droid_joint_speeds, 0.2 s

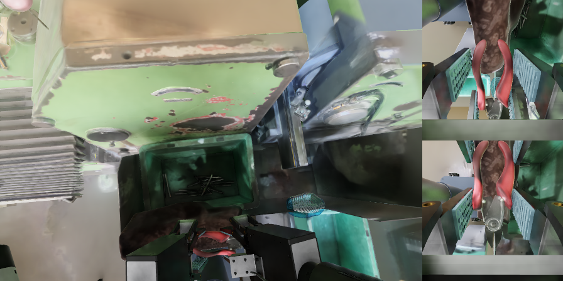R joints 35 78 -64 130 96 -32, 340 -23 577, -2 31 -95, 100 4 -1, 41. L joints -37 74 -69 50 -95 28, 339 36 566, 0 -30 -95, 100 0 0, 46. Camera 459 26 1037, 18 -6 -98, -8 -100 5

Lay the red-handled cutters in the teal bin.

[0.00, 0.00, 0.00, 0.00, 0.00, 0.00, 1.00, 0.00, 0.00, 0.00, 0.00, 0.00, 0.00, 0.99]
